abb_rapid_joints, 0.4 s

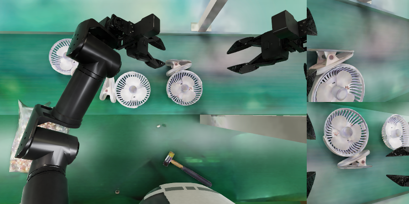R joints -39 -46 32 -100 2 37 88, 465 -195 194, -3 55 -84, 100 -4 -6, 51. L joints -41 24 -39 -79 -5 28 -76, 502 30 121, -5 -70 -72, -100 2 6, 53. Camera 278 92 782, 7 -3 -100, 0 -100 3
T_ROB_R: MoveAbsJ [-38.9,-46.2,32.4,-100.3,2.0,36.6,87.6], vmax, fine, tool0;
T_ROB_R: g_MoveTo 51.1;
T_ROB_L: MoveAbsJ [-41.2,24.2,-38.8,-79.2,-4.7,28.3,-76.0], vmax, fine, tool0;
T_ROB_L: g_MoveTo 53.4;

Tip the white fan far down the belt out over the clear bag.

T_ROB_R: g_MoveTo 52.3;
T_ROB_L: MoveAbsJ [-41.1,23.2,-39.3,-76.9,-5.0,26.7,-75.0], vmax, fine, tool0;
T_ROB_L: g_MoveTo 38.4;
